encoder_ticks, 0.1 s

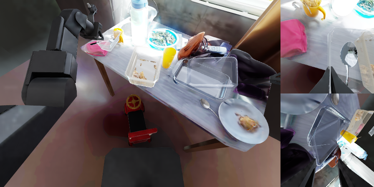R joints -14 69 20 -59 64 -31 -72, 496 -528 190, 38 64 -66, -9 74 67, 38. L joints 51 -12 -3 49 27 -24 -72, 774 221 184, 47 -35 -81, -36 -91 18, 1. Torso joints 60. Base. Camera 217 23 558, 50 -1 -86, -1 -100 1
1891,2837,2272,1375,2781,1690,1225,38,2626,1913,2012,2610,2351,1774,1231,1,60,0,0,2048

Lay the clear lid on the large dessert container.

1891,2837,2272,1375,2781,1690,1225,38,2626,1913,2012,2610,2351,1774,1230,0,60,2,-10,2061
